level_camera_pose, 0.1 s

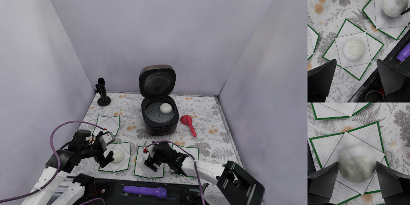R -17 795 252, -74 61 28, 34 -3 94, 80. L -239 698 255, 57 71 42, 59 1 -81, 91. Camera 850, 0 75 66, 100 -1 0
R496699313426561528534497594080 L440675314557571542559501419091

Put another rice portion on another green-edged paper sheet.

R496703312428565524531500595077 L440675314557571542559501419092
